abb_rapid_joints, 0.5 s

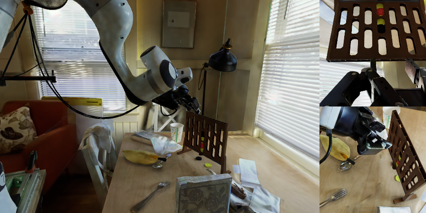R joints 18 23 -13 -119 -46 190 47, 714 153 289, 69 12 -71, -17 98 0, 50. Camera 258 -513 488, 39 89 -23, 92 -39 2
MoveAbsJ [18.0,23.0,-13.5,-119.4,-45.8,189.6,46.6], vmax, fine, tool0;
g_MoveTo 50.2;

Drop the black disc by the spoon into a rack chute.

Stop;
